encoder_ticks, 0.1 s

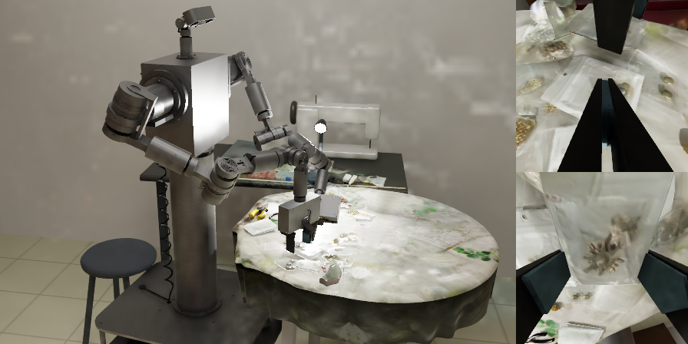R joints 152 -104 12 48 58 -86 -96, 428 -122 41, 0 0 -100, -40 -91 0, 69. L joints -119 -103 137 -53 -54 48 59, 445 -25 25, 6 -77 -63, -100 -7 -1, 0. Camera 857 -1679 869, -32 88 -34, 94 34 0
3781,862,2189,2590,2705,1075,955,69,695,871,3601,1440,1434,2599,2719,0

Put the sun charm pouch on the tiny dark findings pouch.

3802,873,2206,2639,2710,1037,978,64,695,871,3601,1440,1434,2599,2719,0
